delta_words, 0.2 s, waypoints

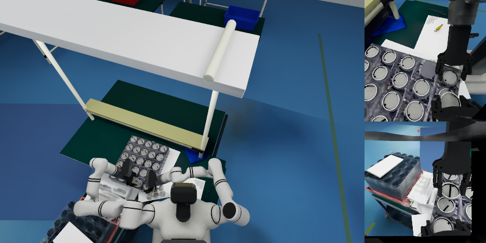R -222 1287 330, -63 78 0, 0 0 100, 61. L -291 1246 354, 43 90 -1, -2 -1 -100, 47. Camera 1387, 1 84 55, 100 -1 0

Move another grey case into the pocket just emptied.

R down 4 near 1 tipaway 0 open 1 L right 0 close 10
